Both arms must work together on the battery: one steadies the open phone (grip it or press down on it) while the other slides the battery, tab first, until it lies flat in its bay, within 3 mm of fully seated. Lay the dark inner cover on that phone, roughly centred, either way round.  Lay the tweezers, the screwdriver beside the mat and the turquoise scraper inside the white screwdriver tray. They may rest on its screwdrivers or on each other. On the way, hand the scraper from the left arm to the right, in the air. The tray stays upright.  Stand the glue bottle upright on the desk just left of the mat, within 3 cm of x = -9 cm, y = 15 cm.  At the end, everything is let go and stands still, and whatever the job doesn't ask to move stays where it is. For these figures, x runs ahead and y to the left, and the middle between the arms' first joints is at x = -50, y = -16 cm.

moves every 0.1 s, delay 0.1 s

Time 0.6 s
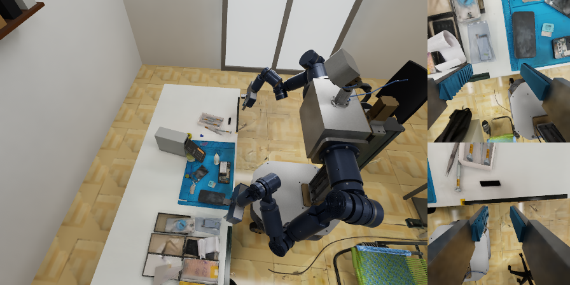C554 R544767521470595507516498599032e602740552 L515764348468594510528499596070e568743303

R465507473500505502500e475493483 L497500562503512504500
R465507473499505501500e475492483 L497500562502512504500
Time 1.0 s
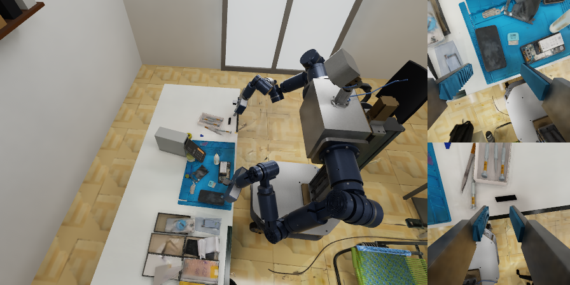C554 R530771510469595509524499597031e591738544 L514765373465592519544498590070e564742315

R465508474500505502500 L497500562502512503500
R469509476500504501500 L497499563503512503500
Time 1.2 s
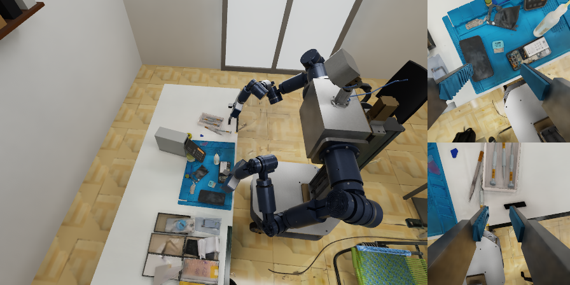C554 R523772505469594510527499596031e587737539 L513766386465591523552499586070e562740321

R473510479500504501500 L497499563503511504500e503495539
R485513487 L497499561502511504500e507496541
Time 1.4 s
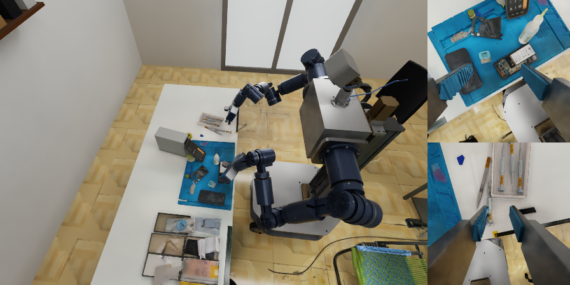C554 R517775500468594511530499595031e584735535 L512765399464589527559499581070e561739328

R495515495 L498499560502511503500
R499514499 L498499547502509503500
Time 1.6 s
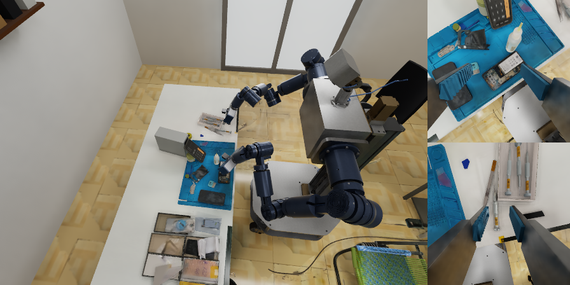C554 R514777498467594511531499595031e583735532 L511766412464588531565500576070e562737336

R499511499 L499498534502506502500
R500506499 L499498517501503501500e506499514
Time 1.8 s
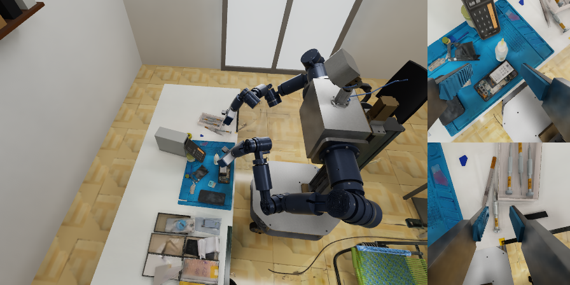C554 R514779498467594511531500595031e583736533 L511766421464587534569500572070e562735341

R500502499 L499498506e506502508
hold
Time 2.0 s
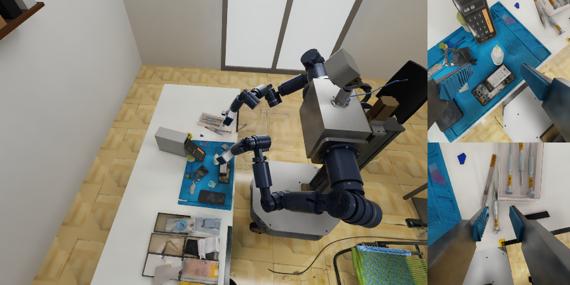C554 R514780498468594511531499595031e584736533 L511765423464587535571501571070e562735343

hold
hold
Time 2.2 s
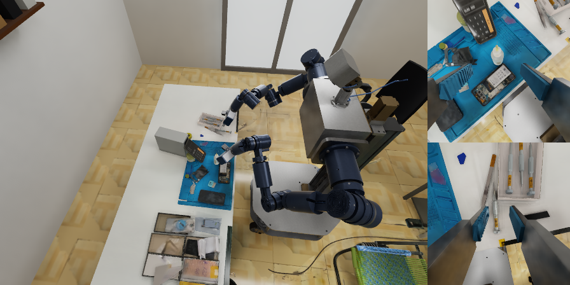C554 R514780498468594511531499595031e584736533 L511765423464587535571501571070e563735343

R498515497500497500491 L495509506501500500487
R496529494500494500491 L490519510501500500487
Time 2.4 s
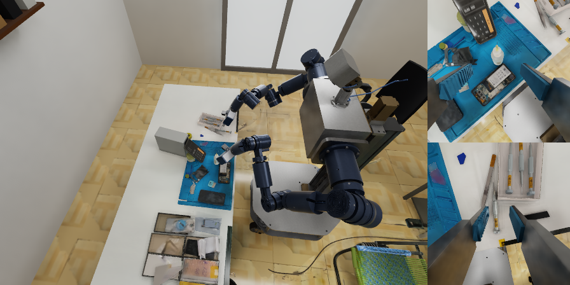C554 R513781497467594511530500595028e584737533 L510766424464587535571501571066e563735344

R498530495500496500500 L488526512
R499526498 L487528513
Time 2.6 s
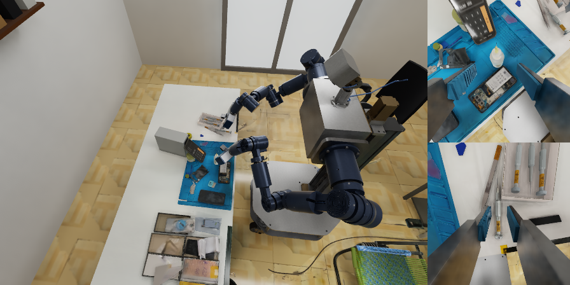C554 R513787496467594509527500596023e586738533 L508771426464587535571500571059e563735344

R500519499 L489526512e506500510
R500512500 L490523511e507500511
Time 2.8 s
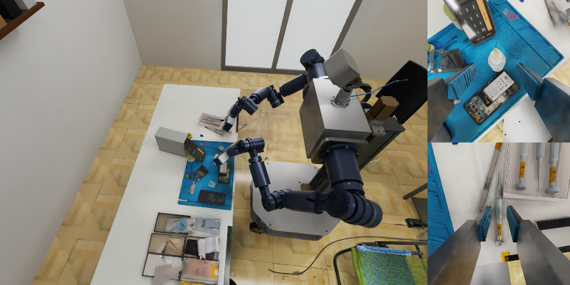C554 R512792496467594509526500597023e587739533 L505777429464587535571500571058e564735345

R500507500 L492520510
R500505500 L493517509
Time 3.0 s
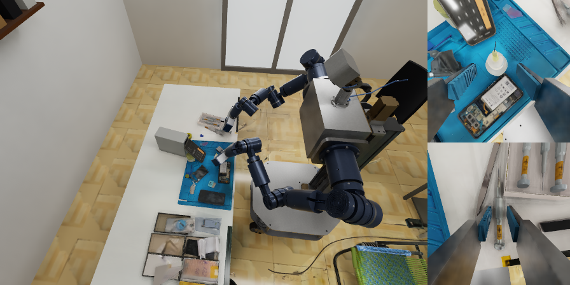C554 R512794496467594509526500597023e588739533 L503782431464587535571500571058e565736347

R500503500 L496509505
L498502501
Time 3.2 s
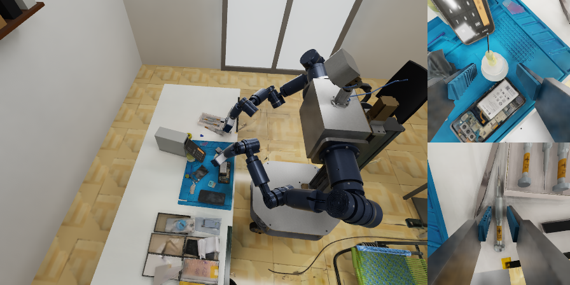C554 R512795496467594509526500597023e588740533 L502786432465587535571500571058e565735348

hold
hold
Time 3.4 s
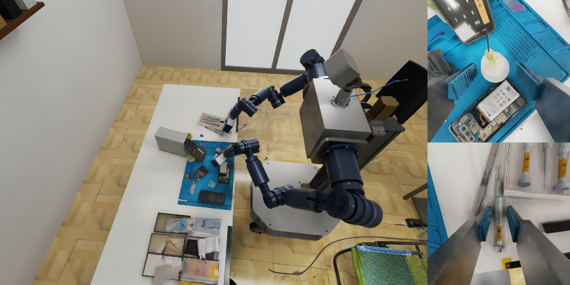C554 R512795496467594509526500597023e588740533 L502786432465587535571500571058e565735348

hold
R500501500500499500477 L500499501500500500467
R500501500500499500477 L500500501500500500467
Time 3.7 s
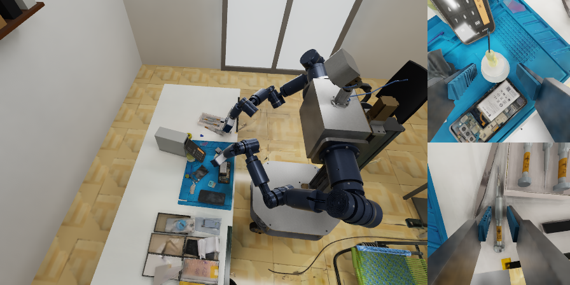C554 R512795496467594509526500597017e588740533 L502786432465587535571500571050e565735348

R500501499500500500491 L500500500500500500483
R500500500500500500491 L500500500500500500491
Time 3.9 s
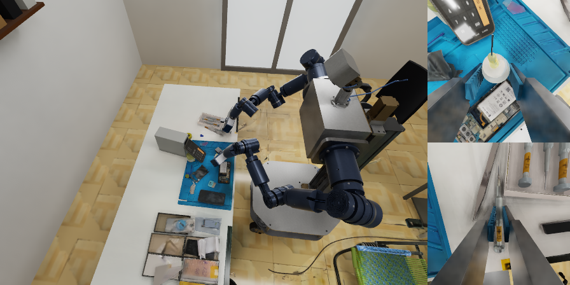C554 R512795496466594509526500597010e589740533 L502786432465587535571500571034e565735348

R500485501500500500491 L500500500500500500491
R499469501 L500499500500500500491
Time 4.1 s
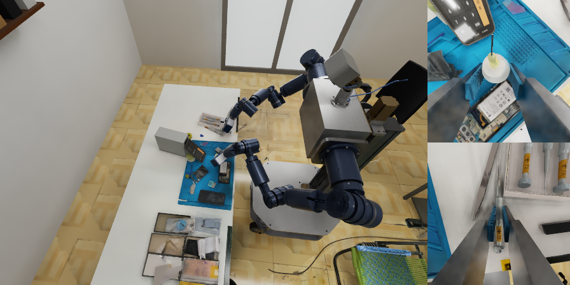C554 R513795496467594509526499597010e588739533 L502786432465587535571500571034e565735348

R481471516500502500491 L501482498
R466479531500503500491 L501466497
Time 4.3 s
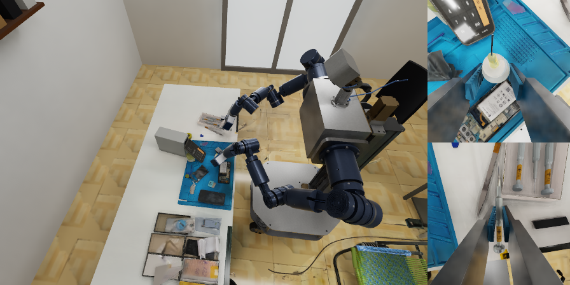C554 R511789497467594510526499596010e586737534 L502784432465587535571500571034e565735348

R458489539500504500491 L504471473500497500490
R456497541499505500491 L507482449500493500490
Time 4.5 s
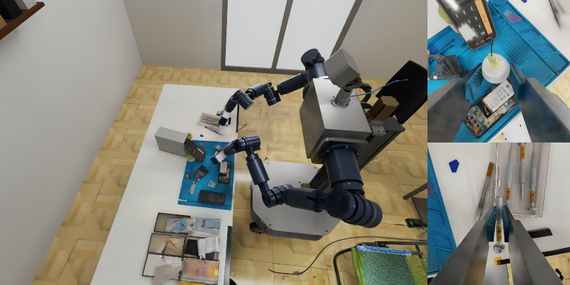C554 R503785504468594511529499596010e582733535 L502777430464586535570500571034e564735347

R466509531499504501491 L508495437499491500490
R476518521500503501491 L509501435499491500490
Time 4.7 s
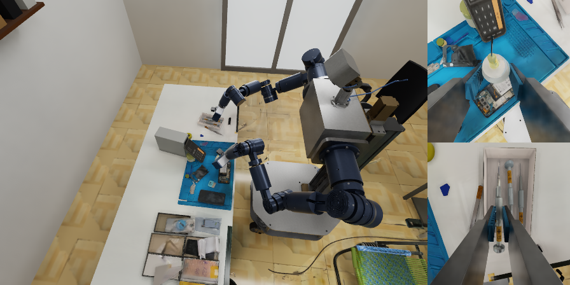C554 R495786513468594511532500595010e578730536 L504773419462586533566500575034e566739341

R489519510 L510504434500492499490
R496514502 L510504434500492500490e524523466
